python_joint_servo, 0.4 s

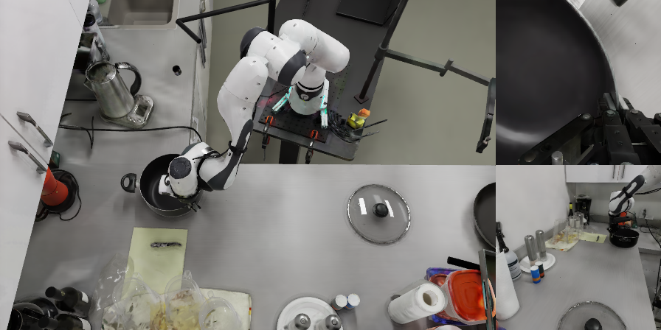R joints -17 41 -6 -95 -1 137 9, 628 -263 89, -3 -5 -100, 50 87 -6, 4. Camera 1078 138 1518, -43 -16 -89, -35 94 0
arm.servo_j([-0.300, 0.717, -0.097, -1.665, -0.020, 2.390, 0.165])
arm.gripper.move(0.004)

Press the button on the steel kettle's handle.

arm.servo_j([-0.301, 0.721, -0.096, -1.663, -0.018, 2.387, 0.163])
arm.gripper.move(0.050)
